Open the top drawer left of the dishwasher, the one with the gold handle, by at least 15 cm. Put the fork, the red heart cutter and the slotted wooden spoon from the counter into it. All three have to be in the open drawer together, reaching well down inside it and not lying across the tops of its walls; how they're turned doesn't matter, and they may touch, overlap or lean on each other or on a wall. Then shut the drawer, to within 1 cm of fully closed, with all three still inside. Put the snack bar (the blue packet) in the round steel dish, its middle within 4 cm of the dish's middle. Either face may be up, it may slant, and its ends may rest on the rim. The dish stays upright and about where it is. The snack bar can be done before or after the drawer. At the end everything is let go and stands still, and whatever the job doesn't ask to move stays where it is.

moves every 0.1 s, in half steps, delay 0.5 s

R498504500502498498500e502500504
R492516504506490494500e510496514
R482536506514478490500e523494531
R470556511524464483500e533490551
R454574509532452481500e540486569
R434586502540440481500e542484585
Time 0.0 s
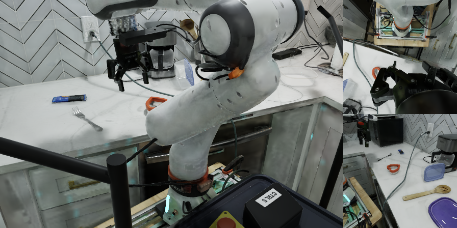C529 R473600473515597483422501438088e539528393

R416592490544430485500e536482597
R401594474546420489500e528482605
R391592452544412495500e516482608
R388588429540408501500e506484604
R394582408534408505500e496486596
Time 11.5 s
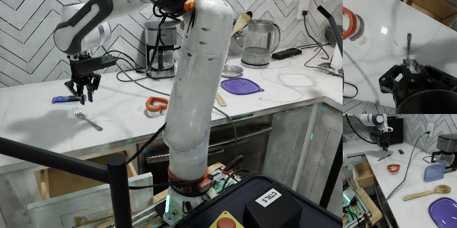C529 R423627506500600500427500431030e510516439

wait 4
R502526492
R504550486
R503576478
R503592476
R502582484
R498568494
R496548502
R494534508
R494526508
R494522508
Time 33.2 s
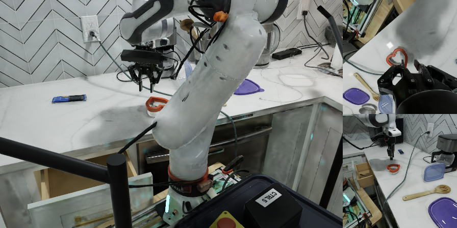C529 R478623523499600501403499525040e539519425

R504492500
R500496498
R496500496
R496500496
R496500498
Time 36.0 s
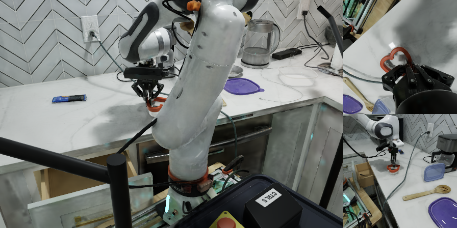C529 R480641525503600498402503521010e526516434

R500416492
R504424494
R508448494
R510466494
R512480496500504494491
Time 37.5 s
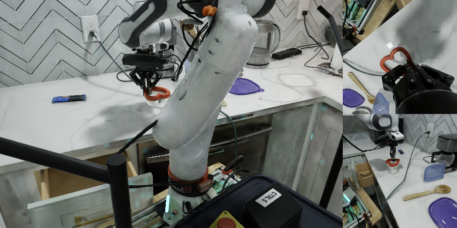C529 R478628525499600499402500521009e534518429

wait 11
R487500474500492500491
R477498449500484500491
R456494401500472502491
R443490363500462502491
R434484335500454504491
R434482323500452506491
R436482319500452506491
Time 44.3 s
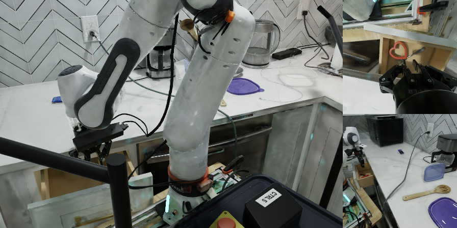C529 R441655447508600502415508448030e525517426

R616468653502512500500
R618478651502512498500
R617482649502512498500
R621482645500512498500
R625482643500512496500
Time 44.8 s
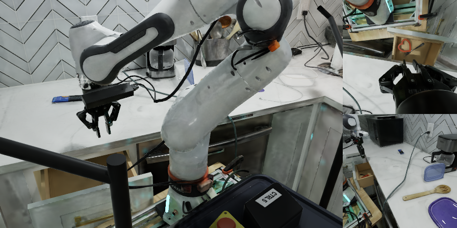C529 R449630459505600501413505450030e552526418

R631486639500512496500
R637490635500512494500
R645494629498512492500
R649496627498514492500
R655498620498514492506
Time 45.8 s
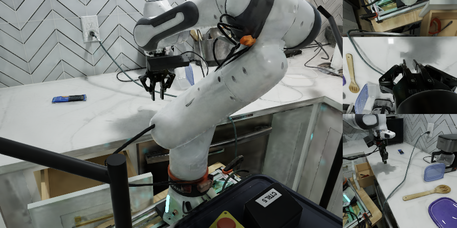C529 R492624510500600500406500466031e553528411

R674510600500512492505
R672508600500512492505
R652508593498512492505
R634504585498510494500
R602502570498508492500e464486583
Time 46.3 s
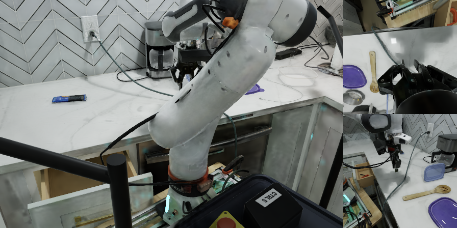C529 R520624528497600500404497474039e550525417

R579500554498506492500
R549498537498504492500
R529498523500502494500
R516498516
R510498510
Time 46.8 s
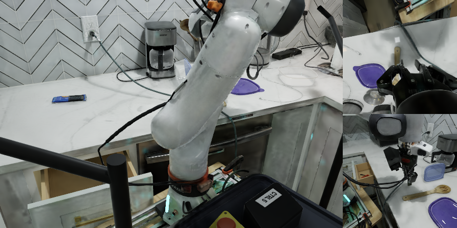C529 R548626542497600500402497481045e546522428

R510498510
R508498508
R508500508
R504500506
R502500502
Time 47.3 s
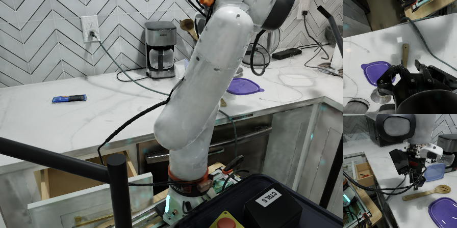C529 R554626547499600500401499483045e543521434

R502500500
hold
hold
hold
R500528498
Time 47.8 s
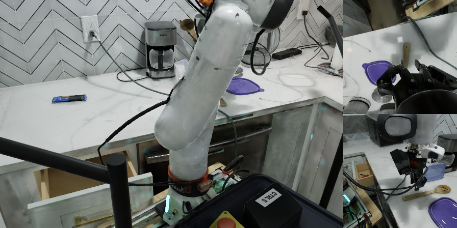C529 R555626548500600500401500483045e543521435

R500556498
R498584496
R494600492498502500500
R492576492
R492558492
R494542496
R496534496
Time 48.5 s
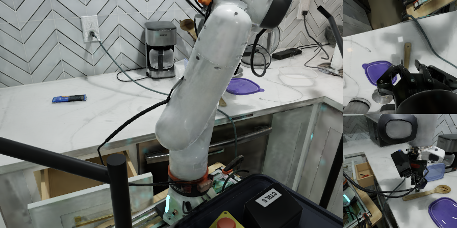C529 R556629549500600500401500483045e543521437

R494532496
R494526494
R494524494
R494524494
R494524494
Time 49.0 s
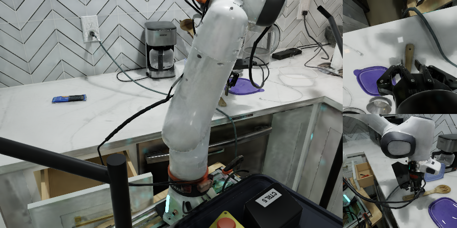C529 R556641548500600500401500483045e542522442

R494522494
R496522496
R496518496500500498460
R496514496500500498460
R496508496500500498460
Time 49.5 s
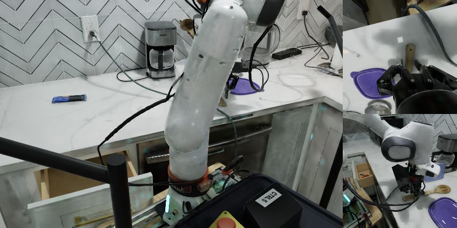C529 R556644548500600499401500484045e542522444

R496506496500502500468
R496504496500502500474
R496502496500502500474
R496478496500502500474
R496454496
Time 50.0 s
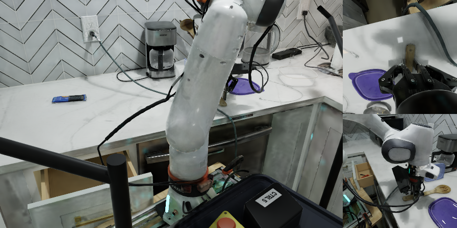C529 R556645548500600499401500483029e543522445

R496418494
R498392490
R500382488
R500382488
R498406486
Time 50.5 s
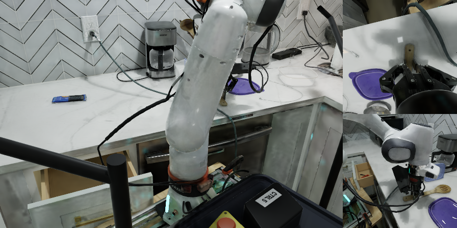C529 R556644549500600500401500483026e542522444

R494426484
R494454484
R494472482
R494484482
R494490482
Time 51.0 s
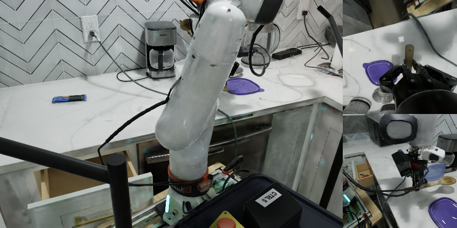C529 R556625550502600500401502484026e539520437

R496490482
R496492484
R496492486
R498494492
R500496496
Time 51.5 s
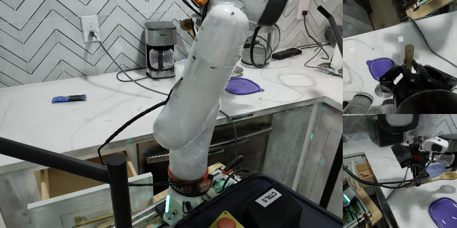C529 R556620550501600501401501484026e540520435

hold
hold
hold
hold
hold
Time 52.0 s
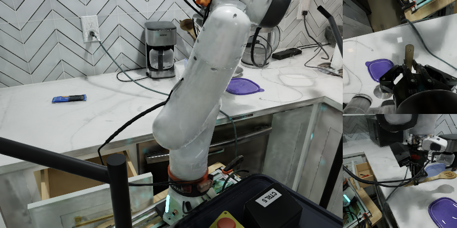C529 R555619548499600499401499483026e541520433

hold
hold
R486482486
R469460473
R427450450500512500490
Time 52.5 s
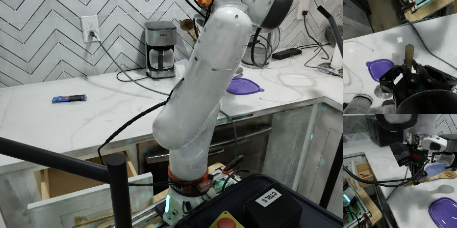C529 R555619548500600499401499484026e542521433

R388452433502524502490
R356470419502536502490
R340486412502542504490
R336498408500544504490
R338504406500546504490
R340508400498548506490
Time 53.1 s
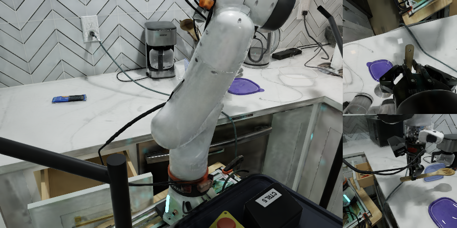C529 R550613544502600498401501487026e542521429

R340512394498550508490
R343514384496550508490
R349518375494550508490
R357520367492544510490
R363522361488538512490
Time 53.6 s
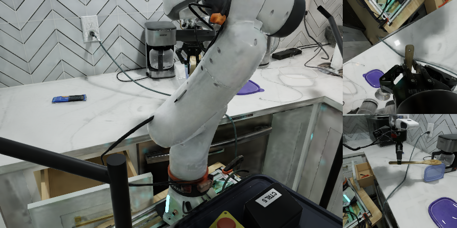C529 R520608531503600498401503514026e544522416

R373524353486532514490
R376526347486528516490
R382526339486526516490
R386528335484526516490
R390528330484526516490
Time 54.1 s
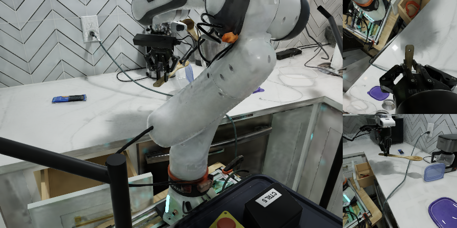C529 R491608512501600497409502542026e545524407

R394528330484526516490
R394528330484528516490
R394530334484528516490
R392530338486528516490
R390530342486528518490
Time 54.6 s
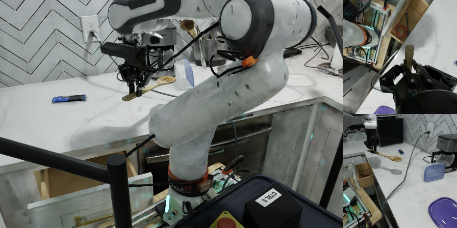C529 R469611486495600492418500557026e550529400

R388534347486528518490
R386536349484528516490
R389546367484528518490
R391556382482526518490
R396576416478522521490
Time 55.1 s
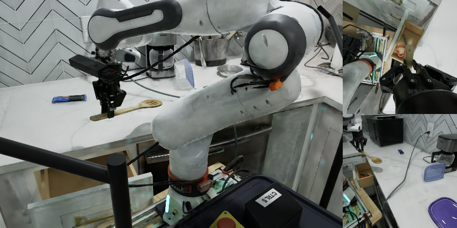C529 R450614455488598487428500569026e557535397

R399594442475518523490
R409612476473518525490e366406585
R420628500473516525490e330402602
R442634521486500514490
R461636537500486502490
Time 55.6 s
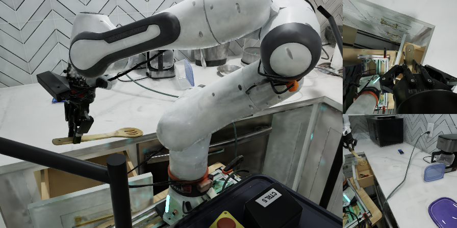C529 R431620429475595484439497579026e558534403

R479630546516468488490
R483620548524458481490
R489614550529450477490
R497612556533446477490
R503612560533444475490
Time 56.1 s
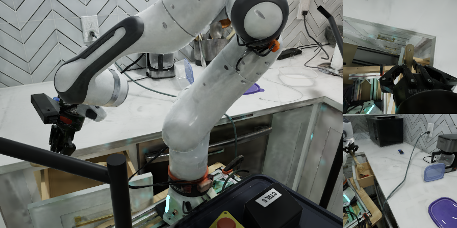C529 R417636423460588473443499582026e540521415

R507612556533444475490
R507612552533442475490
R505612544531446477490
R503616534524462481490
R501622524516478486490
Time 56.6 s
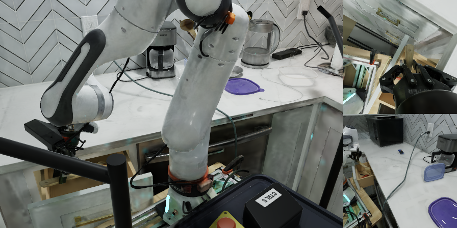C529 R417655428478595479421496562026e514516423

R498628514508496492490
R496632512502510494490
R496618506498514496490
R496602500498514498490
R496572500498510498490
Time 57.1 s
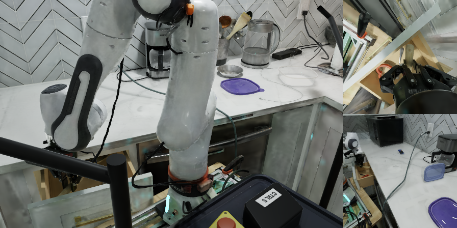C529 R420672437498600498404498529026e494518430

R498546502498506500490
R498526504
R500516506
R502514508
R504514506
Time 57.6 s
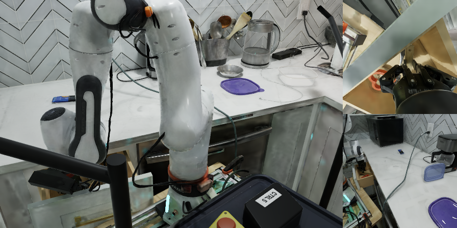C529 R420689438501600501405501530026e475526438

R506514504
R506512502
R504508500
hold
hold
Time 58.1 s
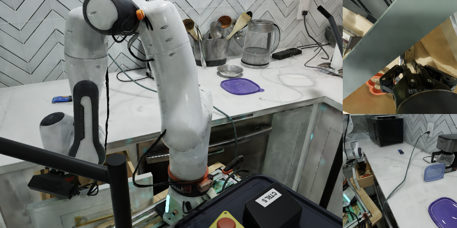C529 R419692438501600501405501532026e470529438

hold
hold
hold
hold
hold
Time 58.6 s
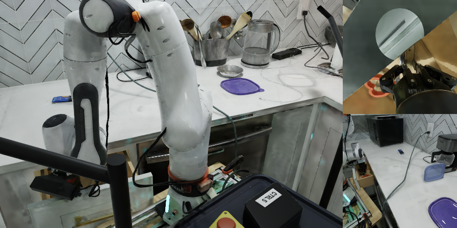C529 R420694438501600501405501532026e469530439

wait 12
R504498500502500498514
R504498500502500498512
R504498500502500498512
R504498500500500498505
R506470500500494498500
R506442498498486500500
R508392492498478500500
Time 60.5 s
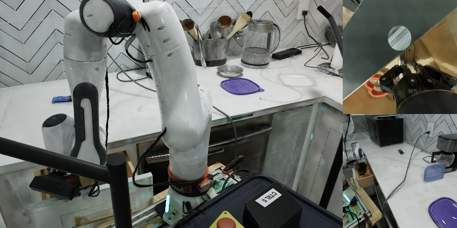C529 R419694438501600501405500532030e469530439

R512352492496472500500
R520322488498478500500
R528308481500482502500
R547324453504474504491
R564346425508464506491
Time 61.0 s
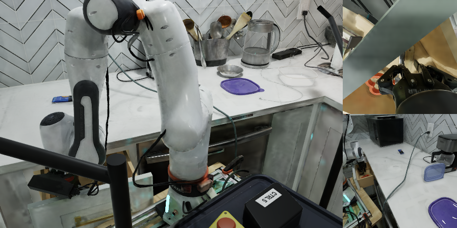C529 R419690437501600501405501530038e474527437

R583398390512442506475
R597442368516424506482
R593510374516424506480
R583560390516430506490
R556600425510446504500
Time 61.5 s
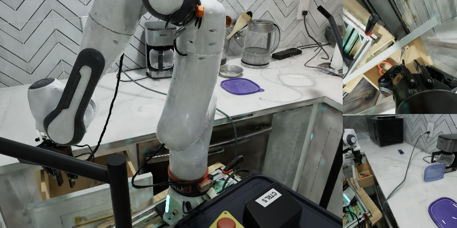C529 R421658431502600501401502516029e506517424

R531622447506458502500
R509618466500472500500
R497612470496484498500
R491594466490492496500
R489580462486496496500
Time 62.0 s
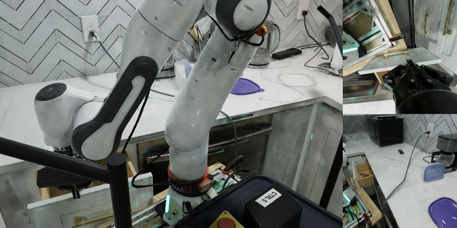C529 R436655411497599513402500478006e528518415

R483566454482500496500
R479558450480502498500
R473552449478502501500e346534668
R471552453478504501500e358544659
R467542473482504498500e389542629
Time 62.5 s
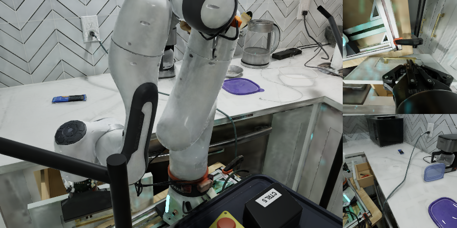C529 R441673411494597522407502463006e510517413

R466532489486504496500
R462520507490504498500
R457510529496502500500
R443504565500500504500
R434500596504500504500
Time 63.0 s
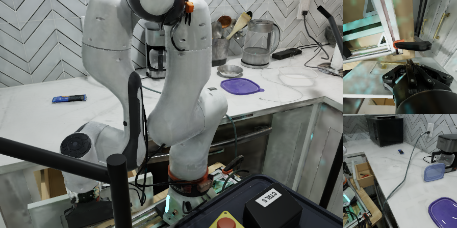C529 R441682411492598521408501461006e490519428

R425500620506500506500
R419498632506498504500
R421498630506498504500
R425500620506496504500
R436502593
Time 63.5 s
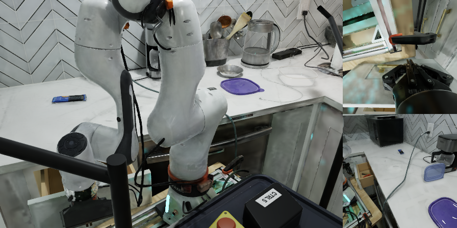C529 R437685416494598519407501463006e482522438

R448504569
R457506547496494500500
R463508533494494498500
R467508527494494498500
R467508525492494498500
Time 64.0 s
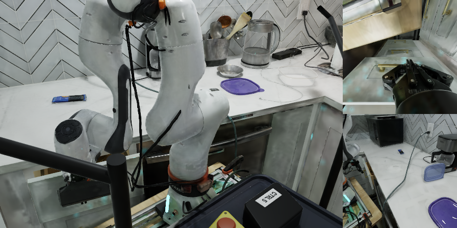C529 R428685439491596526406501465006e483523445

R470506519492494500500
R472506511492496500500e488512520
R476506503492496500500e488510516
R478506499492494500500
R478506497492494500500
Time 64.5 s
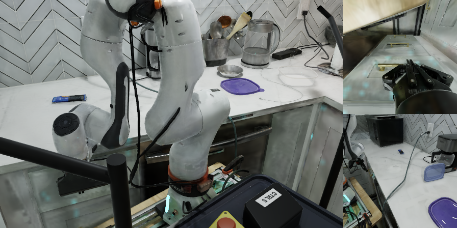C529 R423684449490595528406501465006e483524449

R476504497492496500500
R478504497494496500500
R478504499494496500500
R480502498
R484500500
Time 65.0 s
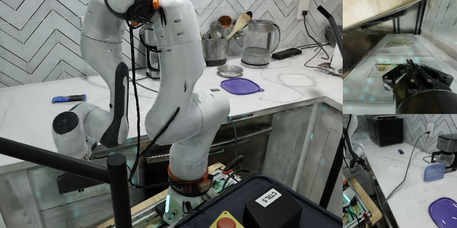C529 R423685451491595528407501465006e482525450

R488498502
R492496504
R494496504
R496496504
R496494504
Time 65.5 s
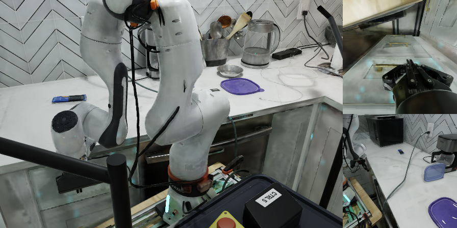C529 R421685451490596525407500462006e481526451

R496494504
R502472488
R509450474
R513424464502496502500
R523406459504492502500
R541400459506490502500
R555400465508488500500
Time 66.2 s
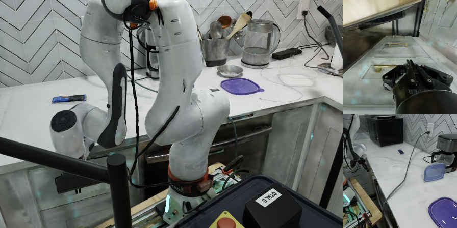C529 R420686450491597524407500463006e481526451

R560398481510482500500
R556392489510476502500e677478358
R548380499510470504500
R546374507510466502500
R544366521508462498500
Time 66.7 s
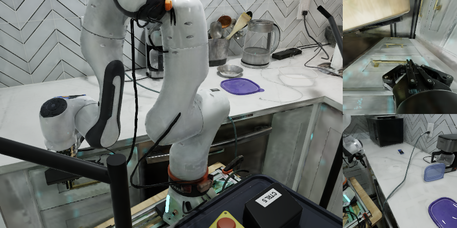C529 R416674445490597520408499461006e490520438

R541360533506458496500
R532378569504456496506
R520400596502454494506
R509440624500454492513
R499474638498452490508
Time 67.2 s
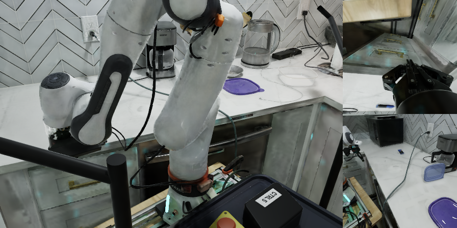C529 R416650445483596521418498443006e516516419

R489500646498452488515
R479512651498452488508
R467518651498452488515
R457520649498450490508
R451520649498450490515
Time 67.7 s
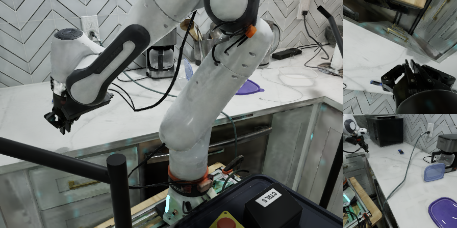C529 R416628463475595518435498424018e533518421

R449520649500450490509
R447518649498450488515
R447518649498450488508
R445516649498448488514
R443518649498448488508
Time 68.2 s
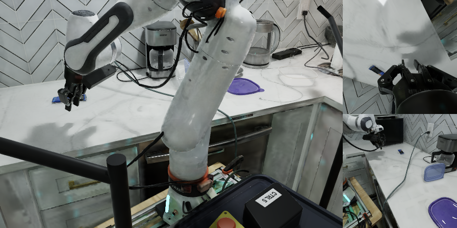C529 R413624495472595511461499408039e523516433

R445520635496454488514
R449524625496458488509
R458530593494468490509
R463532565492476490500e401560548
R473534527490484492500e433544532
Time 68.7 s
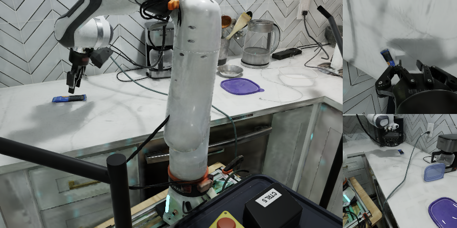C529 R406622526470595504491501400058e501518443

R480532502490492494500
R488530486490496494500
R493526478490500496500
R495524476490500496500
R497526474490500496500
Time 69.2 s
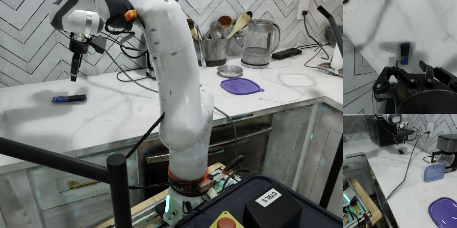C529 R400621549473596500513504401073e481526452

R498524480492500496500
R498518486494502498500
R496510490
R496502494
R498498498
